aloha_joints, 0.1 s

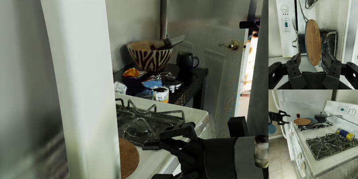R joints -133 -53 143 -244 -134 109, 341 312 127, 95 0 -30, -30 0 -95, 58. Camera 131 792 467, 44 -83 -35, -88 -47 0
[-2.317, -0.921, 2.488, -4.263, -2.346, 1.895, 0.68]

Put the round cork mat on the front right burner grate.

[-2.361, -0.898, 2.474, -4.290, -2.306, 1.869, 0.68]
